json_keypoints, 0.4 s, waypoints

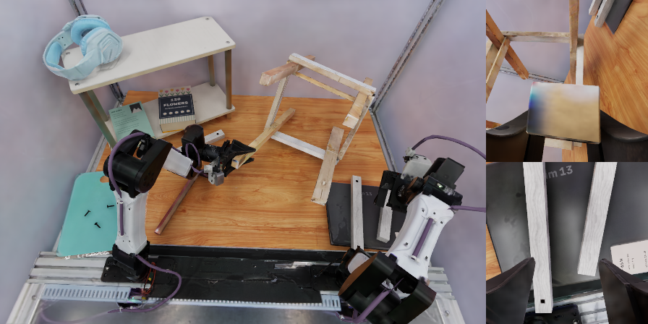R 184 -423 147, 54 -14 -83, -24 -97 0, 69. L 337 -13 142, -21 -98 0, -32 7 -94, 30. Camera -173 15 846, 57 -1 -82, 3 -100 3
{"right": {"points": [118.8, -406.9, 246.3, 194.9, -380.3, 147.1, 173.3, -466.1, 146.9]}, "left": {"points": [361.8, 104.7, 142.6, 329.0, -11.0, 118.7, 345.3, -14.5, 166.1]}}

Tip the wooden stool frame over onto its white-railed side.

{"right": {"points": [114.7, -353.8, 263.8, 213.4, -346.8, 183.0, 176.6, -426.3, 178.7]}, "left": {"points": [360.7, 104.0, 142.1, 330.0, -12.1, 132.7, 336.4, -13.6, 151.6]}}
